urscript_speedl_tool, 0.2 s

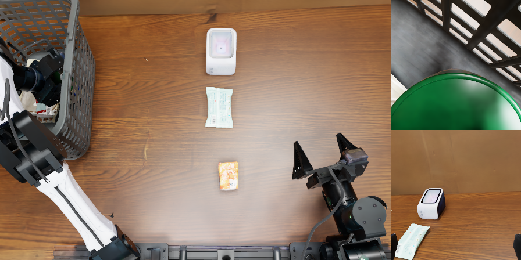R 235 712 218, -23 3 97, 96 16 22, 101. L -416 809 422, 34 90 26, 63 -2 -77, 67. Camera 915, -5 94 33, 100 5 0

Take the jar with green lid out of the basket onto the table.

speedl(in_tool([0.000, 0.000, 0.000, 0.00, 0.00, 0.00]), a=5) # right
rq_move(1) # right
speedl(in_tool([0.079, 0.021, -0.166, 0.28, -0.03, 0.09]), a=5) # left
rq_move(103) # left
